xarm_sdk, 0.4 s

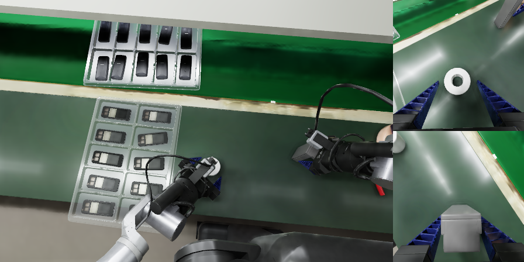R 306 -111 61, 22 38 -90, 87 -50 0, 70. L 226 213 33, 57 -47 -67, -63 -77 0, 94. Camera 126 251 876, 26 2 -96, 9 -100 0
right.set_servo_cartesian([305.6, -110.8, 61.1, 179.9, -26.0, 60.2])
right.set_gripper_position(580)
left.set_servo_cartesian([226.3, 212.8, 32.7, 179.8, -48.1, -39.2])
left.set_gripper_position(776)

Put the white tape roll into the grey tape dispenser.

right.set_servo_cartesian([305.2, -111.9, 61.1, 180.2, -32.4, 60.0])
right.set_gripper_position(586)
left.set_servo_cartesian([232.2, 208.7, 25.0, 180.0, -48.1, -39.5])
left.set_gripper_position(772)
